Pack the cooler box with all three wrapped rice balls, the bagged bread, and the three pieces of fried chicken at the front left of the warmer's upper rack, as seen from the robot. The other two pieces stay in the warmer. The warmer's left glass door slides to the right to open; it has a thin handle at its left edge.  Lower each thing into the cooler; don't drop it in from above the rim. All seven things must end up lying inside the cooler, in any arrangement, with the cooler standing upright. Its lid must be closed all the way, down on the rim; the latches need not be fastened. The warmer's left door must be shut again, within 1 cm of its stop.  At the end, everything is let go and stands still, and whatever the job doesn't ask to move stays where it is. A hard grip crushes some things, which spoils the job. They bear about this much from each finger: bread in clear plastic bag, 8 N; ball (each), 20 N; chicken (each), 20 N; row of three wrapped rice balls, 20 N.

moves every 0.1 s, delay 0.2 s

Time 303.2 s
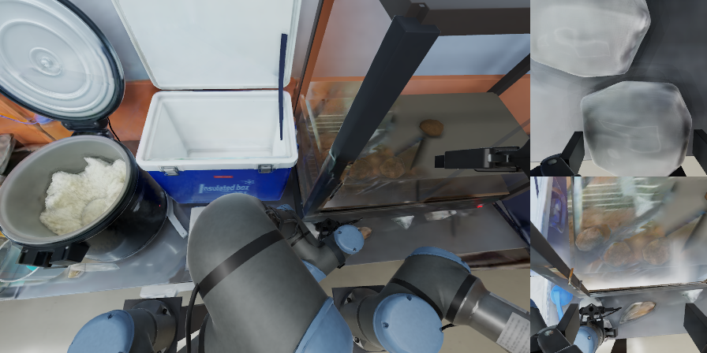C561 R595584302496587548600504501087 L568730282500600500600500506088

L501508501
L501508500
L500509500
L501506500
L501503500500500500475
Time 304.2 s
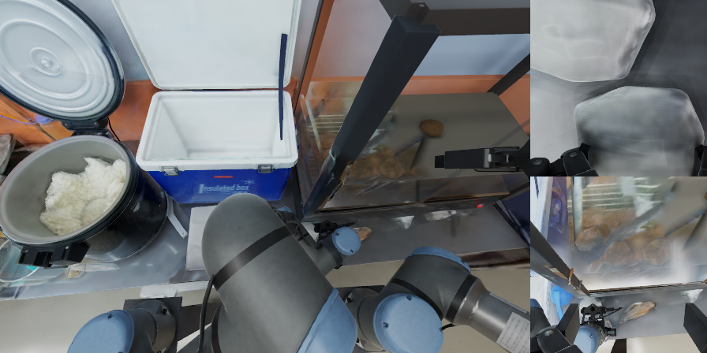C561 R595584302496587548600504501087 L568735282500600500600500506068

L500500500500500500495
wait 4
L500498500
L500496500
L500491500
L501486500
L501482500
L501482500
L501482501
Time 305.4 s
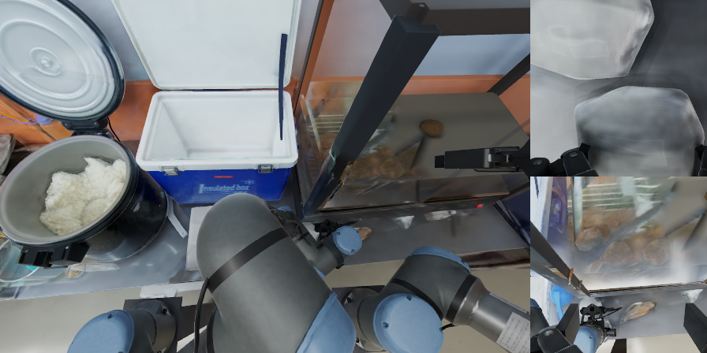C561 R595584302496587548600504501087 L567731282500600500600500506068

L501485501
L500490501
L500496500
hold
hold
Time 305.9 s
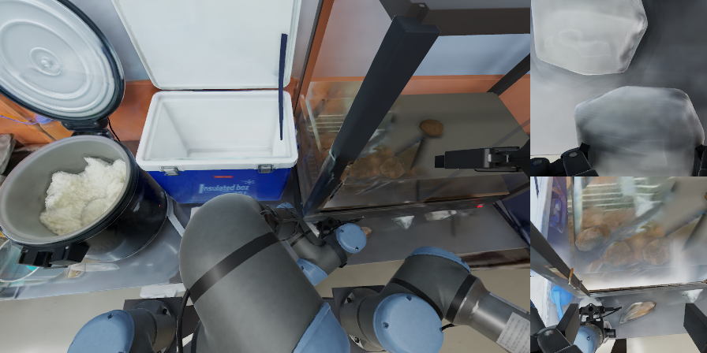C561 R595584302496587548600504501087 L567726282500600500600500506068

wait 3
L500495500500499500490
L497484497499495500490
L492467493498490500490
L486450488497485499490
L479437483497480499490
L472428477496476500490
